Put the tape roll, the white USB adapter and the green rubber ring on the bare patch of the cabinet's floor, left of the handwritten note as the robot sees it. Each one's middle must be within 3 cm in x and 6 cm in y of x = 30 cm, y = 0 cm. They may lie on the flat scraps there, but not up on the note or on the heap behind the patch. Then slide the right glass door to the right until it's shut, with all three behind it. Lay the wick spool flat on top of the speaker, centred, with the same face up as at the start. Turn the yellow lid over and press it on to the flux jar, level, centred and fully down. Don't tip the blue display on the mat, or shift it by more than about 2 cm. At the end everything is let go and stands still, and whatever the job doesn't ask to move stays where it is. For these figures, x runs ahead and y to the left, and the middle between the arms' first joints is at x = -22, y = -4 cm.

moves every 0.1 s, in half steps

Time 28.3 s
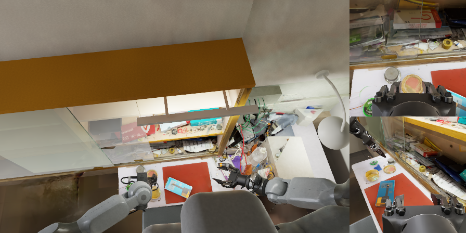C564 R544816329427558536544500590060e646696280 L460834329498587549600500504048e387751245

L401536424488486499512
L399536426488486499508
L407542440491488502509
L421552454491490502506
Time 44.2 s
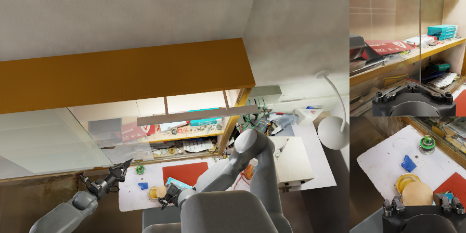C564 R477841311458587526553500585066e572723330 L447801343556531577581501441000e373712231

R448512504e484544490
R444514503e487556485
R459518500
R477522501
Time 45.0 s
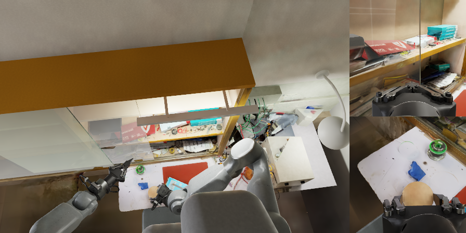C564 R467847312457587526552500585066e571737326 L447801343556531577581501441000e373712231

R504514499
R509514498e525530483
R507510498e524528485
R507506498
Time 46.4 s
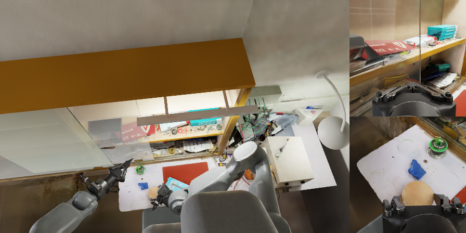C564 R468849311457587526552501585073e574741324 L447801343556531577581501441000e373712231

R504502501500500498511
hold
hold
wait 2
R503478495
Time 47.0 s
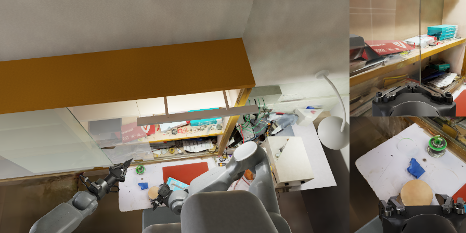C564 R469849311458587526552500585079e575740324 L447801343556531577581501441000e373713231

R511456490
R542436496501500502500 L498500516
R571428503503502505500e591462499 L496502534
R610440514503504503500e622450489 L491500547
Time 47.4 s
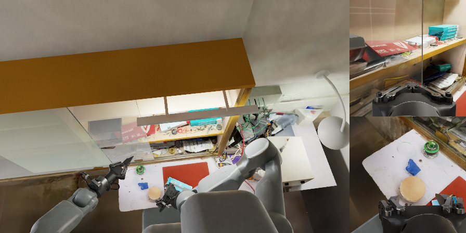C564 R478837309456586526552500586079e587734324 L447801347556531576580501440000e373716232

R630452517501506502500 L490500551
R641458522501508502500 L491498539
R643458522502508500500 L492496525
R645456523502508500500 L494496517
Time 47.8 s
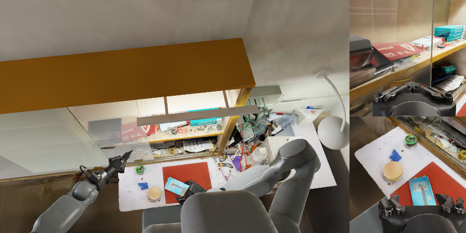C564 R504828312454584528554501584079e614720315 L446800353556531577580501441000e374721232

R643454522504508501500 L496492516
R645456523504510501500e637408379 L496490516
R645456523501510502500e633414343 L493488519
R637456527504510501500 L490484522
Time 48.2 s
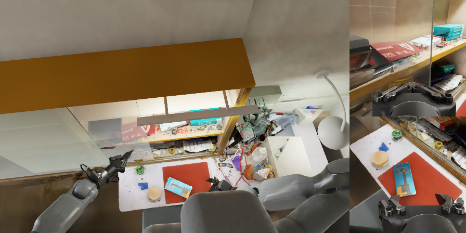C564 R531820313454583529555501584079e640705290 L447801354557533575580500439000e374721232

R631456530504512501500 L489480528
R597464526503512503500 L486478532504496499500
R567470529505514505500 L483474535504494499500
R533482518503508503500 L481474535506494499500
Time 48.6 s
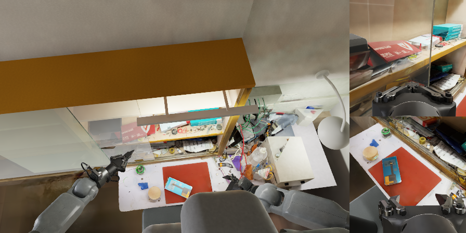C564 R548814316454583532558500582079e653705254 L448801354559534574579499438000e374722233

R513492514501508502500 L480474532508494500500
R502496507 L478474532508492500500
R502498507 L477474534506492499500
R502498507 L477474534506492499500
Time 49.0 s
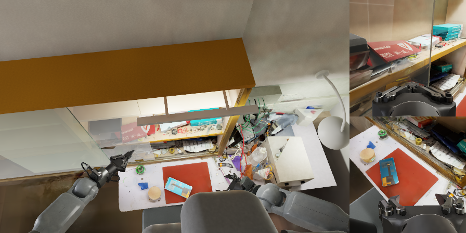C564 R549814317454582533559501581079e653706250 L448801354559534574579498438000e375722233

R501498504 L478474532508492500500
L478474532508494500500
L477474534508494500500
L482474533508492500500
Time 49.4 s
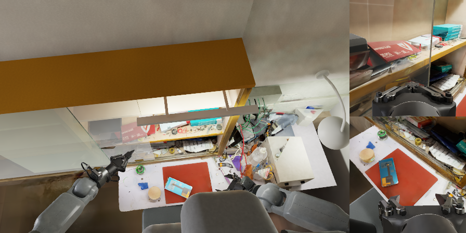C564 R549814317454582533559501580079e653706250 L448801354559534573578498438000e375722233

L486474534508492502500
L493474535506492499500
L500474535506494499500
L503474538508492500500
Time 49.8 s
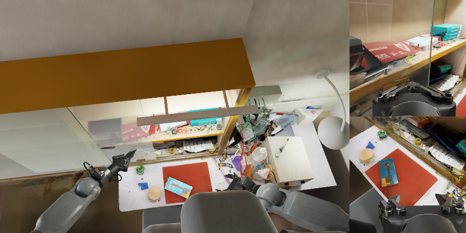C564 R549814317454582533559500580079e653706250 L451801354559534573578498438000e375724233

L505474538508492500500
L511474540508492500500
L513474540508492500500
L515474541508492500500
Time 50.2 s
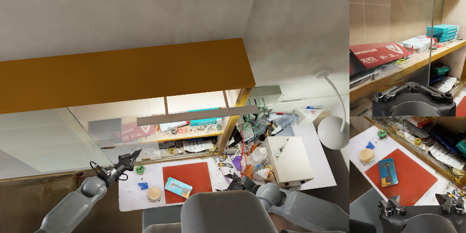C564 R549814317454582533559500580079e653706250 L458801355559534573578498438000e376729234

L516472543508492502500
L520474544506492499500
L522474544508492500500
L524474545508492502500
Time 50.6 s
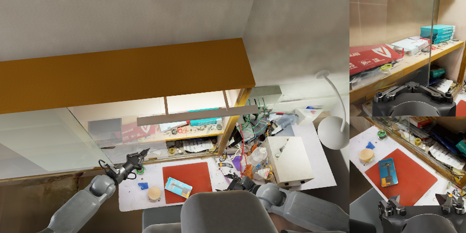C564 R549814317454582533559500580079e653706250 L468801356560534573578498437000e379735235

L524474545508490500500
L528474546508490500500e522550510
L528476544508492502500e526552511
L528474546508490500500
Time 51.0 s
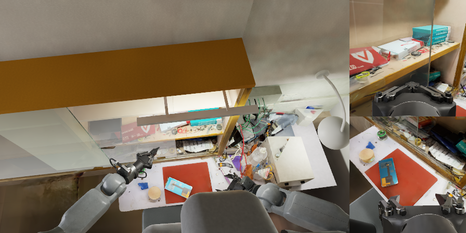C564 R549814317454582533559500580079e653706250 L480801357560534573578498437000e383745237

L528474546508490500500
L534476547510492502500
L534476547510492502500
L534476547508490500500
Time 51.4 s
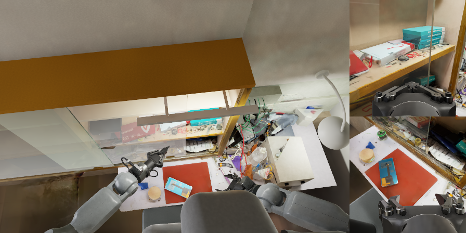C564 R549814317454582533559500580079e653706250 L492801359560534573578498437000e389754241

L534476547508490502500
L534476547508492502500
L534476547508492502500
L536478548510492502500e548548524
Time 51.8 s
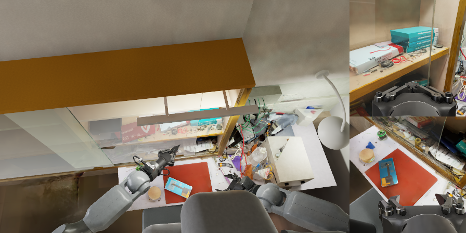C564 R549814317454582533559500580079e653706250 L505801361559534573578498437000e396762246

L540478549510492500500e552548523
L538478548508490500500
L536478548508490502500
L536478548508492502500
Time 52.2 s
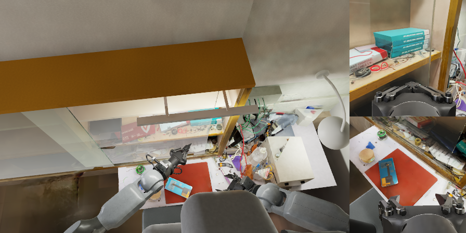C564 R549814317454582533559500580079e653706250 L519801362559534573578498437000e407771250

L534480547508492502500
L528480544508490502500
L524482539508490502500
L512482536508492502500
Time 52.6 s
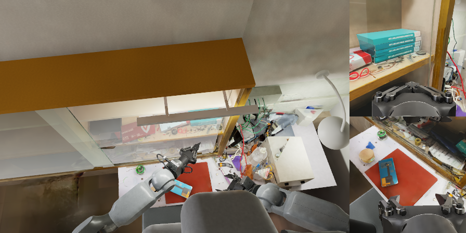C564 R549814317454582533559500580079e653706250 L529801363559534574579498438000e415776254

L506482534508494502500
L496482534508494502500
L492482533506492501500
L489484530506492501500
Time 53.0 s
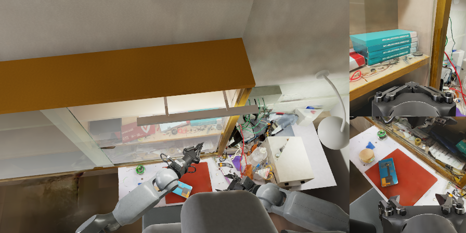C564 R549814317454582533559500580079e653706250 L533801364558534574579498438000e418777255

L489484530508494500500
L489484530508494500500
L489484528506494501500
L489484528506494501500
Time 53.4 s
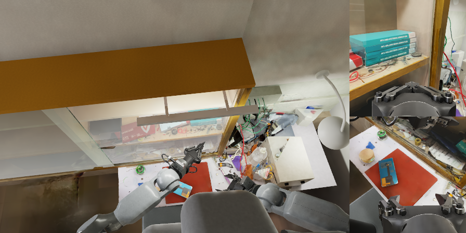C564 R549814317454582533559500580079e653706250 L534801364559533574579499438000e419778255

L491484529506494501500
L489484528506494501500
L485484527506494501500
L483484527506494501500
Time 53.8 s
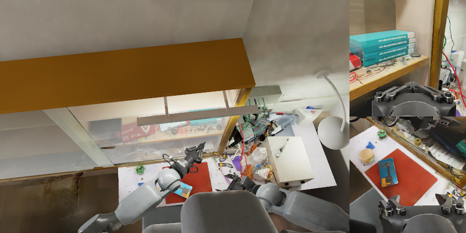C564 R549814317454582533559500580079e653706250 L535801364558533574579499438000e419778256

L483484527506494501500
L483484527506494501500
L483484527504494501500
L483484527504494501500
L483484527506494499500
L483484527506494499500
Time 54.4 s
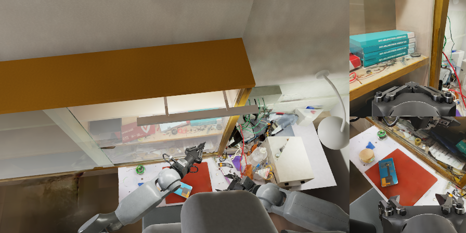C564 R549814317454582533559500580079e653706250 L535801364558533574579499438000e419778256

L483484527506494501500
L481484526506494501500
L481484526506494501500
L490488516506494499500
L496492507506494499500
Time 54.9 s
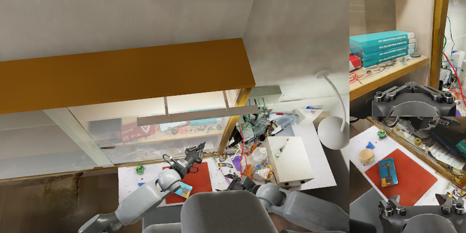C564 R549814317454582533559500580079e653706250 L535801364558532575579500439000e419778255

L496496491
L497498477500498500500
L486500441496502501514
L473498415494504501508
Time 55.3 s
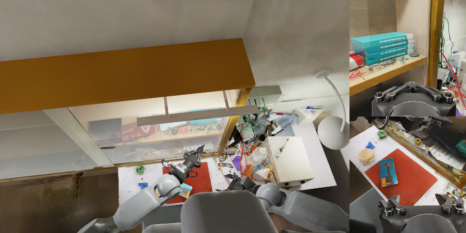C564 R549814317454582533559500580079e653706250 L532800357556532576580501440005e416778250

L462486402493494502540
L456468403493486504534
L472464421495490503540
L478472447498492501525
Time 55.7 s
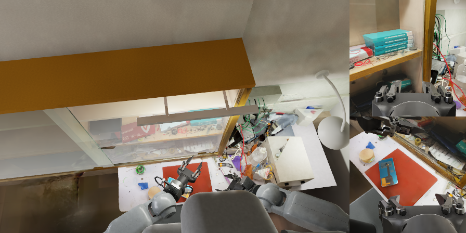C564 R549814317454582533559500580079e653706250 L523795340549537579585501447051e410774238

L490486475498494500514
L498498489
hold
hold
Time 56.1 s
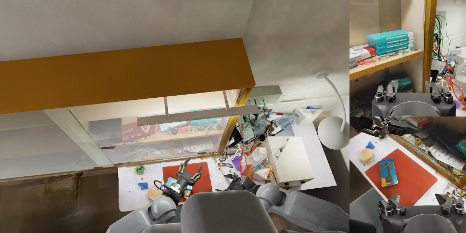C564 R549814317454582533559500580079e653706250 L522794338548537580586501448060e409774235

hold
hold
hold
hold
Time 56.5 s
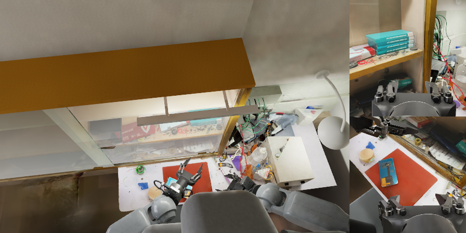C564 R549814317454582533559500580079e653706250 L522794338548537580586501448060e409774235

hold
hold
hold
hold
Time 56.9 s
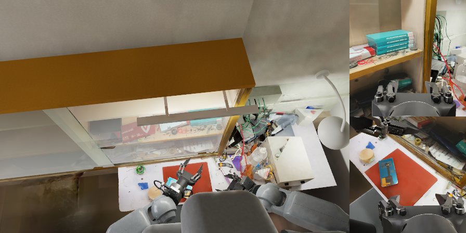C564 R549814317454582533559500580079e653706250 L522794338548537580586501448060e409774235

hold
hold
hold
hold
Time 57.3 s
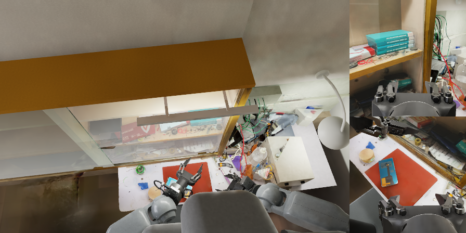C564 R549814317454582533559500580079e653706250 L522794338548537580586501448060e409774235

done
